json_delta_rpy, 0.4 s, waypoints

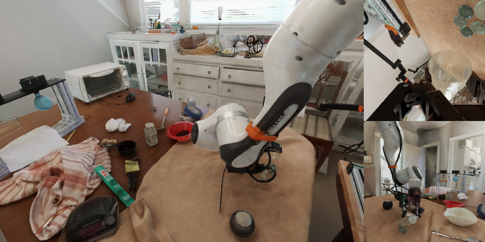R 363 -85 74, -66 -64 -40, 70 -33 -64, 49. Camera 387 525 529, 45 -72 -52, -86 -52 -3

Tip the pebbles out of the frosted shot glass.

{"arm": {"position": {"x": 4.5, "y": 1.9, "z": -8.9}, "rotation": {"roll": -0.4, "pitch": -2.2, "yaw": -1.4}, "grip": 0.11}}
